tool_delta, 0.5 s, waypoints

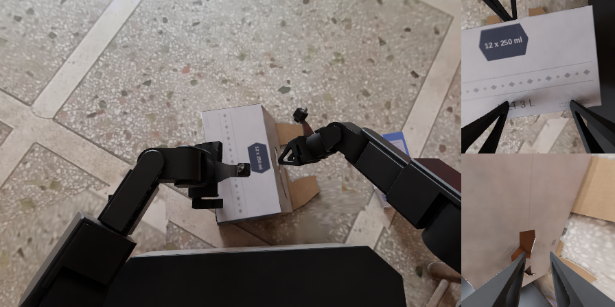R 181 863 194, -60 78 -19, 74 63 24, 39. L -2 778 128, 36 93 2, 1 1 -100, 99. Camera 950, 3 97 24, 100 -4 0

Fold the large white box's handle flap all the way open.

R496501520498499499501 L491504504499498499501
